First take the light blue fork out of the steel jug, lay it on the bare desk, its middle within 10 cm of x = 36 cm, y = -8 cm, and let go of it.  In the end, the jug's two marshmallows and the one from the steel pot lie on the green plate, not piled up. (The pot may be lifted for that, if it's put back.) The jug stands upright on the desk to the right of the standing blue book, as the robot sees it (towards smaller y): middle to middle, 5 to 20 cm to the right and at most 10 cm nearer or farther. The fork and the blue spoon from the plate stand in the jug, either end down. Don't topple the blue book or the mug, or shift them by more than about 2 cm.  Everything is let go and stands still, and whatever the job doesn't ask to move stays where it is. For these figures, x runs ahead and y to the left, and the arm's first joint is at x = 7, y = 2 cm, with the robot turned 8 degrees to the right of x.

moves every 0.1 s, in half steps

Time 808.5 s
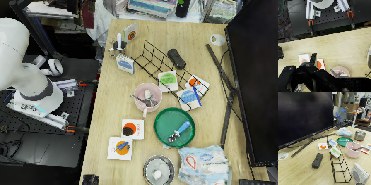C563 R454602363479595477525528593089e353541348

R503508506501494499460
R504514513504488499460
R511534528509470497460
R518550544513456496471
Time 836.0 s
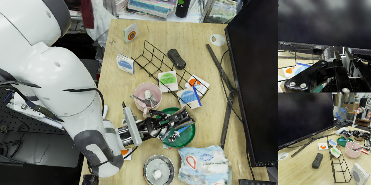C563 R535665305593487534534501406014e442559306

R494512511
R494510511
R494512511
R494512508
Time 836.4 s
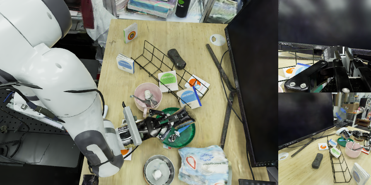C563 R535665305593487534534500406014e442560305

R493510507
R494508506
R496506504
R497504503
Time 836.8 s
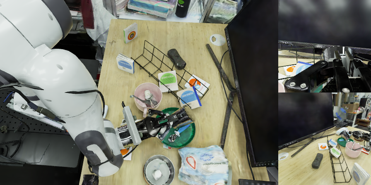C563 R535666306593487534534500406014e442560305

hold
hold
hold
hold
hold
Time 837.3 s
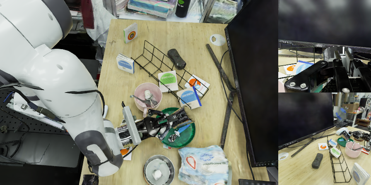C563 R534667306593488534534500406014e442560306

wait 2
R504490504496498507490
R508482506494494514490
R518468510487482527490
R524452513483470537490
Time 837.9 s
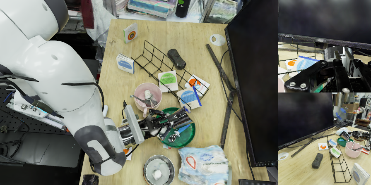C563 R536667307592497538538498407014e440556308

R530442513478454544490
R534438509474444548490
R534446509470440549490
R532460510467438549490
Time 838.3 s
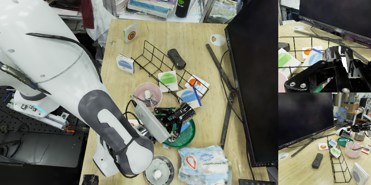C563 R540659309575524561564496423014e433548316

R529476516461444549490
R527488522455450552490
R525494523451460550490
R521494524450470546490
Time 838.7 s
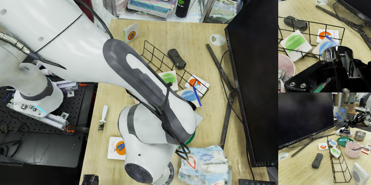C563 R543656313548556568583496444014e433546321

R515494519457480536490
R508496511469488528490
R499502501483496520490
R493508493491500514490
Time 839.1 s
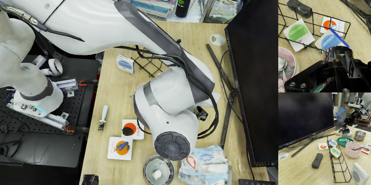C563 R546654316536572560588496452014e432545326

R490510490498502510490
R490510493501502510490
R492508497501502510490
R493508501503502509490
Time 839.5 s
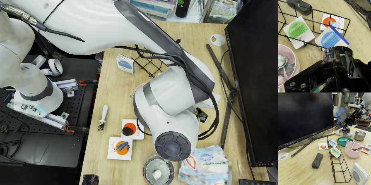C563 R545654314535573559587497451014e432544326

R496506504501500507490
R497506503
R497504503
hold
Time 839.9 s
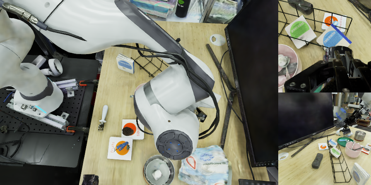C563 R544655315534574559587500451014e433545326

hold
hold
hold
hold
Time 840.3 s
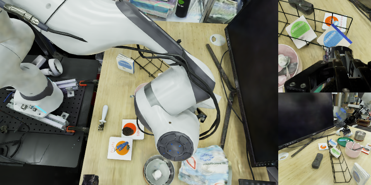C563 R544655315533573559587500451014e433545326

hold
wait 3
R491498508497492494490
R483496517496484490490
R460492536488462479490
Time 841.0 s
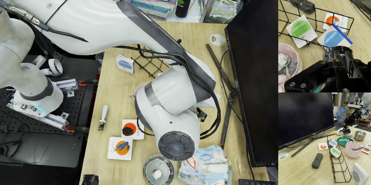C563 R544655315532574560589498455014e433545326

R438488554483446469490
R414480572478430457490
R397474586475420452490
R386468592472414449490
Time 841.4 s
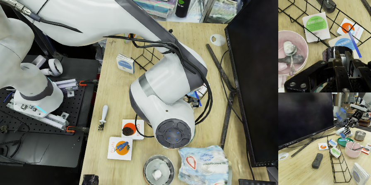C563 R536654324524575562597478489014e428542329

R381466593471410447490
R380468592471410444490
R381470590471410444490
R381474588470410443490
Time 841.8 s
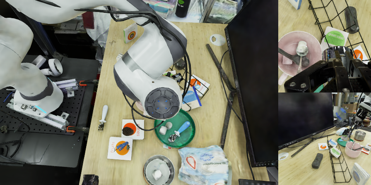C563 R521650338513578562583457536014e416536333

R384476585468412442490
R386478583470412440490
R386478580470412440490
R387490565471412439490
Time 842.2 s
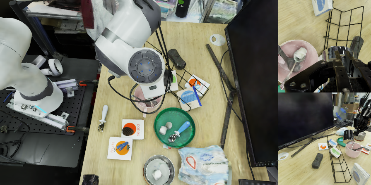C563 R507648351507582556546447572014e401532337

R390500551473412437490
R394526523478412435490
R398548499483412433490
R401568476488412431490
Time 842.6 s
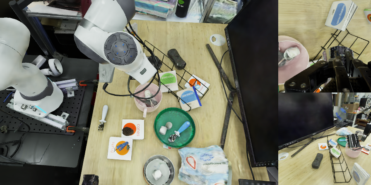C563 R493651356506585552494449586014e389531339

R407578465491412431490
R414580463495414429490
R420580466495416429490
R433582471490426426490
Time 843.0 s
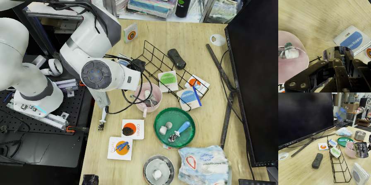C563 R480664350509584554443460572014e387532336

R447586474484438423490
R464592480478458429490
R476600481474472436490
R483604483475484454490e602504513
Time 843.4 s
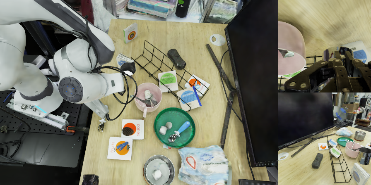C563 R476676349527580553421487560014e391532334

R486606480478490471490e627510524
R489596477482494484490
R493582476485496493490
R500558483487496496490
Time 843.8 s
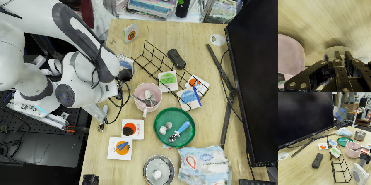C563 R474688347533581549419496559014e406533336

R500540489490496496490
R499524493492496497490
R496514496493498496490
R496506496493498496490
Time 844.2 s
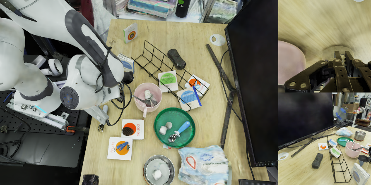C563 R475691347532581549419497558014e412534337

R494504497494498494490
R494502497494498494490
R492504497494498497490
R492504497494500497531
